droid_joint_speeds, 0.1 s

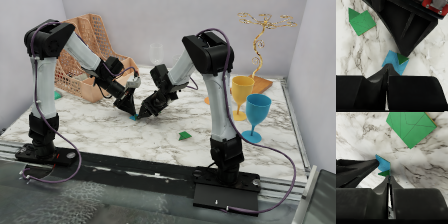R joints 43 111 57 1 -12 71, 276 45 20, 27 56 -78, -33 -71 -63, 0. L joints -21 106 53 -12 48 57, 299 83 21, 0 -79 -61, -100 -1 2, 0. Camera -641 -243 687, 81 16 -56, 19 -98 0

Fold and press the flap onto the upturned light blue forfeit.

[0.01, 0.02, 0.03, 0.00, 0.00, 0.00, 1.00, -0.02, -0.02, -0.02, 0.03, -0.01, -0.03, 1.00]
